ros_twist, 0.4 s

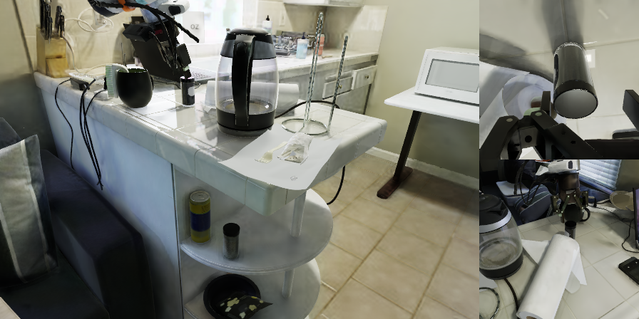R 730 334 98, 32 -11 -94, 29 96 -1, 70. Camera 44 -370 281, 74 51 -44, 58 -81 3

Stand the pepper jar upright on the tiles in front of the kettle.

twist: {linear: {x: 0.028, y: -0.010, z: -0.085}, angular: {x: 0.00, y: 0.00, z: 0.00}}
gripper: {position: 0.070}
